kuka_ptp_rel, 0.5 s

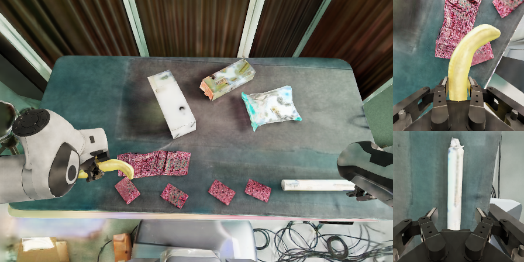R joints -18 3 -19 -148 1 151 5, 350 -520 103, -1 0 -100, -100 -3 1, 70. L joints 2 -10 5 -157 2 148 30, 389 296 137, 0 0 -100, -94 -35 0, 35. Camera 190 -27 856, 41 1 -91, 0 -100 0

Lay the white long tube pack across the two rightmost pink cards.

R: PTP_REL {A1 -0.04, A2 0.00, A3 0.08, A4 0.01, A5 -0.03, A6 -0.03, A7 0.05}
R: GRIP(69.9)
L: PTP_REL {A1 -0.06, A2 0.20, A3 -0.08, A4 -0.08, A5 -0.04, A6 0.48, A7 -0.17}
L: GRIP(34.8)
